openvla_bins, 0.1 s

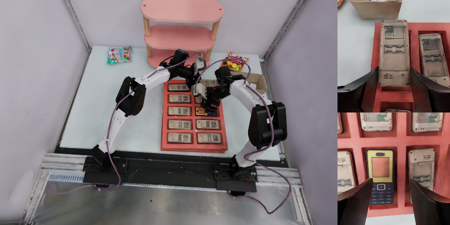R 189 -37 991, -54 31 78, 5 -92 40, 60. L 170 -164 1051, 90 20 38, 0 88 -48, 49. Camera 946, 2 -47 -88

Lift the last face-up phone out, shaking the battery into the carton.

128 129 129 127 128 128 173 128 128 128 128 128 128 19
